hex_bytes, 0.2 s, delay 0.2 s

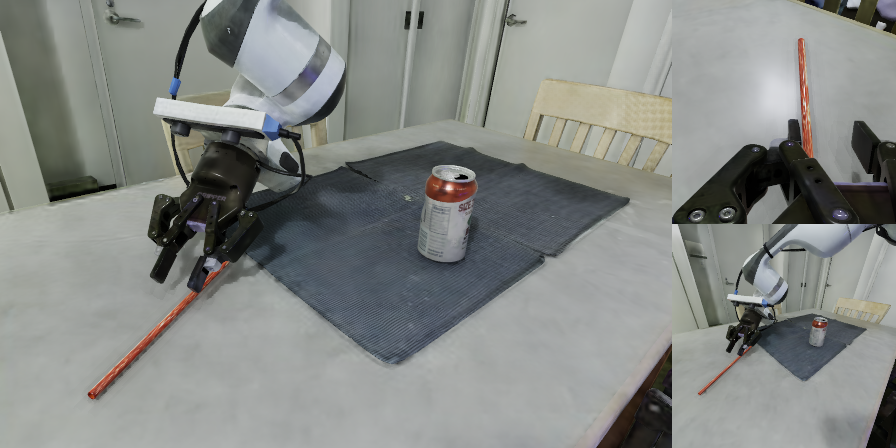R -163 284 405, -25 57 -79, -95 0 31, 44. Camera 317, 2 46 89, 100 -4 0

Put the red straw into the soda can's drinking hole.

7EE7E083180080080092F
